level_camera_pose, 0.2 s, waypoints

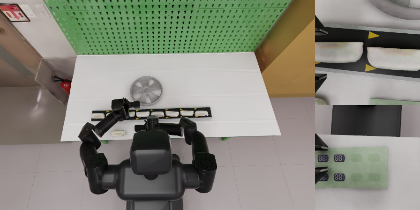R -35 1405 371, 0 100 0, -7 0 100, 24. L -244 1333 508, 2 100 0, 12 0 -99, 63. Camera 1427, 1 92 40, 100 -1 0
R491851343500600500493500600024 L439833377502600500512500401063

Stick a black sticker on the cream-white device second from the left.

R491853342498600500492500600024 L429830378503600501513501401064
